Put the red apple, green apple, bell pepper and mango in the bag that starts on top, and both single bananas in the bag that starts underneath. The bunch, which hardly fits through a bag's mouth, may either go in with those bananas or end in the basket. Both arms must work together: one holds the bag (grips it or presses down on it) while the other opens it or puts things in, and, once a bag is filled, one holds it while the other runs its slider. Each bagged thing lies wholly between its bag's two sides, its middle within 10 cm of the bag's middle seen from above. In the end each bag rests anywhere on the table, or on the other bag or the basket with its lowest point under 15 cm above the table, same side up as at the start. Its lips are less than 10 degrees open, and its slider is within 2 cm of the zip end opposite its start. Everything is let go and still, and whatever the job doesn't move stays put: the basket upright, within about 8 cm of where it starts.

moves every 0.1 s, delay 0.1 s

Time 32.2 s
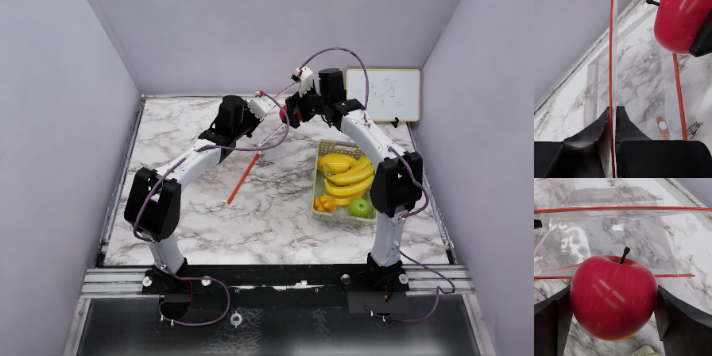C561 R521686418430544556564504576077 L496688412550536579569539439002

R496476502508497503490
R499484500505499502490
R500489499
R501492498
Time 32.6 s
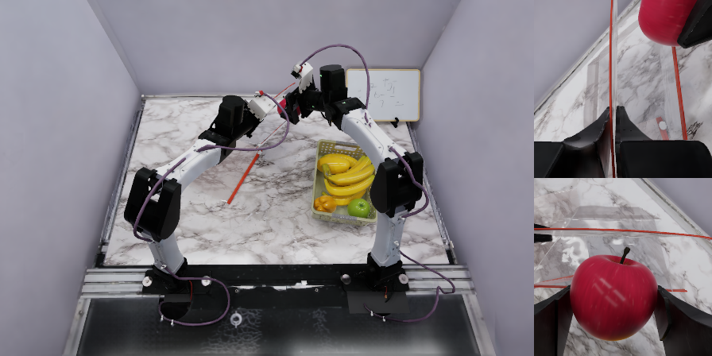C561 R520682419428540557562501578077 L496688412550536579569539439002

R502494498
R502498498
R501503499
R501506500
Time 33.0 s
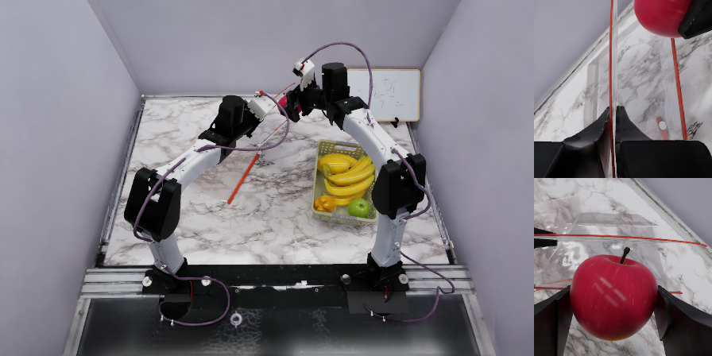C561 R520679418428538558562500578077 L496688412550536579569539439002

R501507500
R501507500
R501507500
R501507500
R501507500
R501506500
R494518506497504494490 L501501499496501496499
R488529512496507490490 L501502498492502492499
R475534515496506489490 L498499501491501490499
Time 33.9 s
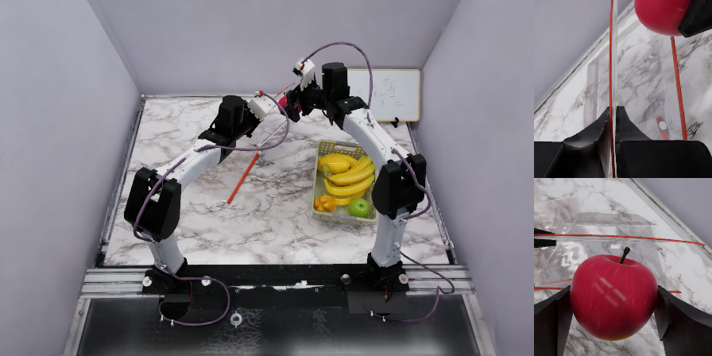C561 R520680419430540560564499576077 L495688412550536579570538439002

R464538517495503489490 L495497504491501489499
R474532512496502492490 L498496504493501492499
R483531513498502495490 L503496502495501494499
R492529514500503498490 L508497500496502496499
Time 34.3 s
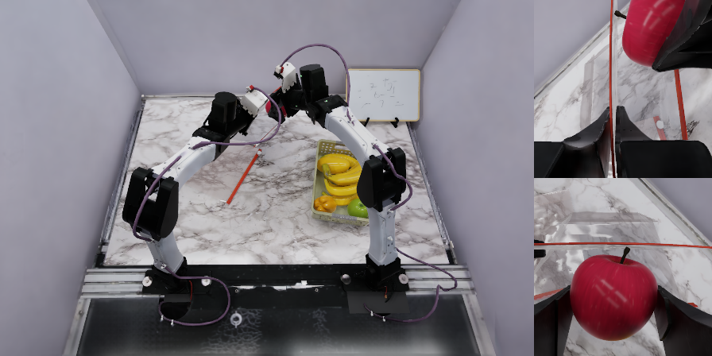C561 R510688422434546559565497576077 L491688413551537578573529439002

R493525516502503500490 L510497499497503497499
R494530516501502500490 L510497500498503497499
R495533511 L510496500498503497499
R495532508498501498490 L509496501499503498499
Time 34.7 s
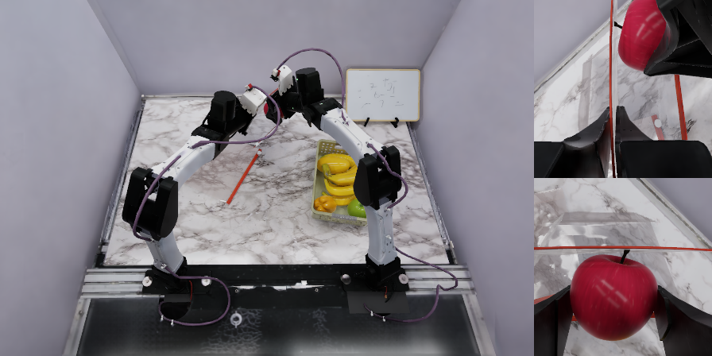C561 R509693425434545560566495575077 L492688413552538577573527437002

R496529507 L507497501
R496526506 L504498500
R496524505
R496523505499500498490
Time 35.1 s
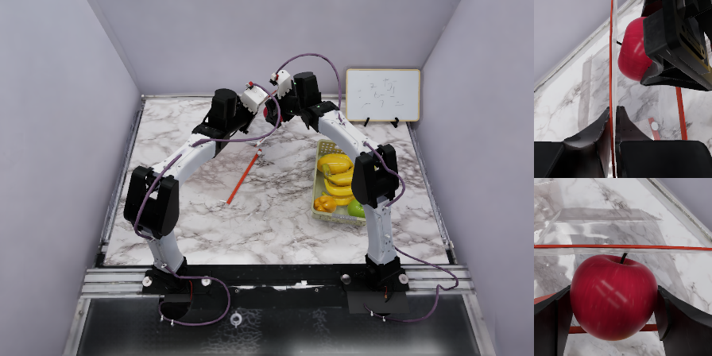C561 R509697426435546560566496575077 L493688414553538576573526436002

R496524505
R495524505
R496521504
R496517504
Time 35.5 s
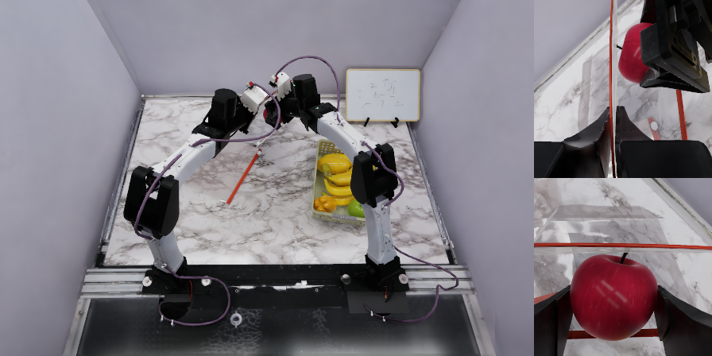C561 R509700426435547559566496575077 L493688414553538576573526436002

R496515503500500499514
R496515503499500499510
R496515503499500499509
R497516502
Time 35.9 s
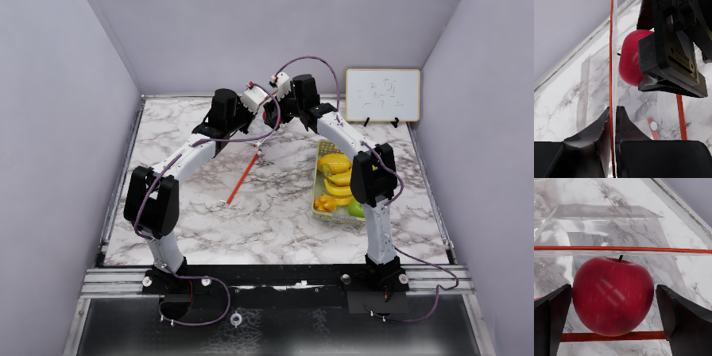C561 R508700427435547560566496575087 L493688414554538576572526436002

R497515502
R497511501
R498505500
hold
